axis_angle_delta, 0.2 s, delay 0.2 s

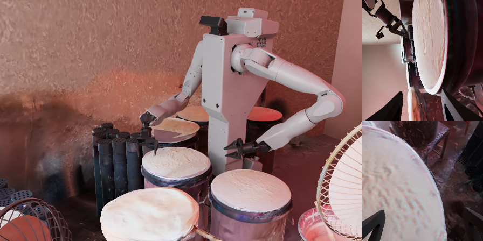R 523 -85 36, 35 59 -73, 83 -55 -5, 89. L 158 174 54, 78 -58 -23, -19 12 -97, 44. Camera 1369 1487 888, -53 -77 -34, -82 57 0

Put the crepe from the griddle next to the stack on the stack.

right position: 0.2 -0.5 -0.4; rotation: -1.00 -0.02 -0.04 0.9
left position: -0.3 0.1 -0.3; rotation: 0.67 -0.59 -0.45 0.9; gripper: 4.3
